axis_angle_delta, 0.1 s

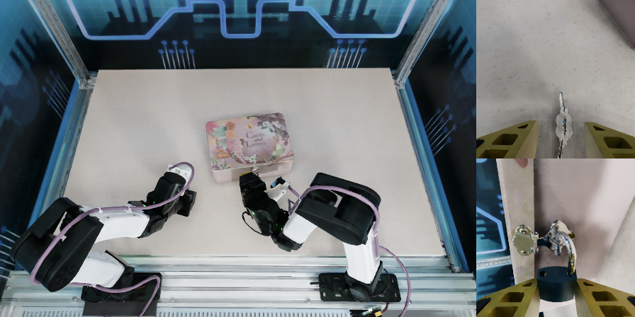R 293 -13 60, 89 34 -31, -28 -16 -95, 23. L 267 168 21, 64 -18 -75, -28 -96 -1, 33. Camera -165 -5 967, 50 1 -86, 1 -100 -1

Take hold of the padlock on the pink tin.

right position: 0.2 -1.2 0.2; rotation: 0.33 -0.37 -0.87 0.5; gripper: 0.0
left position: -0.1 0.1 -0.2; rotation: 0.58 0.73 -0.36 0.5; gripper: 3.4
